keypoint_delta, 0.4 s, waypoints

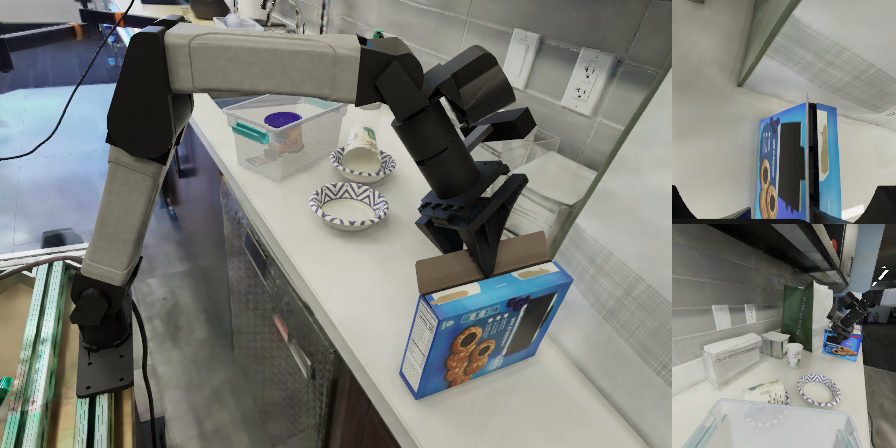R 191 324 410, 64 76 -13, 38 -46 -81, 52. Camera 463, 5 56 83, 100 -9 0

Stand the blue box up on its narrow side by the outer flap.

R499498504504499506507495498
